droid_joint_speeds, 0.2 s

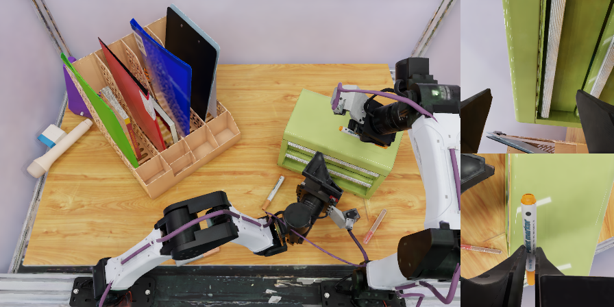R joints -2 84 95 -78 -23 -73, 309 -286 260, 37 37 -85, 91 -31 26, 12. L joints -74 137 77 67 -40 94, 289 -203 147, 83 -55 9, 6 -7 -100, 90. Camera -167 7 972, 51 1 -86, 2 -100 -1

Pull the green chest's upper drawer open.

[-0.03, 0.08, -0.03, 0.14, 0.11, 0.06, 1.00, 0.00, -0.01, -0.02, 0.00, 0.00, -0.01, 0.00]
